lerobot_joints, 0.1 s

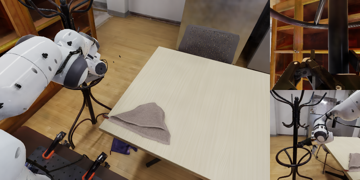R joints 10 86 24 -54 91 152 -143, 740 423 81, 42 81 -41, -89 46 0, 66. Camera 14 -338 799, 64 31 -71, 43 -90 0
{"j1.pos": 10.1, "j2.pos": 86.0, "j3.pos": 23.9, "j4.pos": -54.2, "j5.pos": 91.1, "j6.pos": 151.7, "j7.pos": -142.9, "grip.pos": 75}

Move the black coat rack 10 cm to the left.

{"j1.pos": 10.3, "j2.pos": 85.8, "j3.pos": 24.0, "j4.pos": -54.8, "j5.pos": 91.1, "j6.pos": 151.6, "j7.pos": -143.0, "grip.pos": 75}
